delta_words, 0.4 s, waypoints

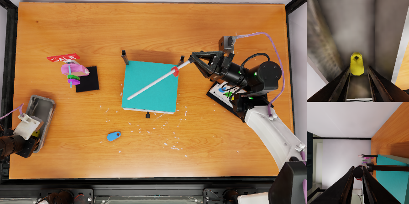R 131 540 176, -91 0 41, 0 100 -1, 15. L -443 738 -84, -3 100 2, 91 3 -41, 37. Camera 755, 2 100 8, 100 -2 0

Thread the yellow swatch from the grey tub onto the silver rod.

R tipaway 0 close 15 L down 1 tipaway 0 close 6
